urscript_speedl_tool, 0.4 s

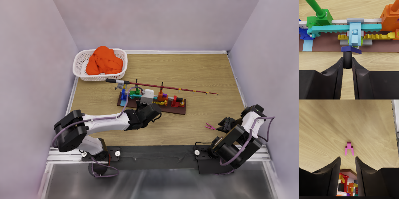R 403 886 319, -12 99 10, -49 3 -87, 28. L -26 827 422, 6 49 87, 99 9 -12, 16. Camera 938, 0 87 49, 100 -1 0

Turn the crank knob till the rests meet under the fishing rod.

speedl(in_tool([0.000, 0.000, 0.000, 0.00, 0.00, 0.00]), a=5) # right
rq_move(171) # right
speedl(in_tool([-0.001, 0.005, 0.000, -0.02, 0.01, 0.00]), a=5) # left
rq_move(218) # left
